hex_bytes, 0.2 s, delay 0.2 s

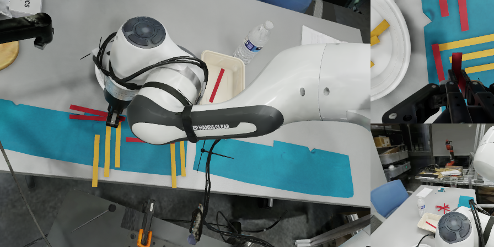R 65 778 341, -2 100 -1, -13 -1 -99, 11. Camera 865, 29 88 38, 95 -31 0

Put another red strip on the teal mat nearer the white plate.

7C78258CC8027F7799FFE
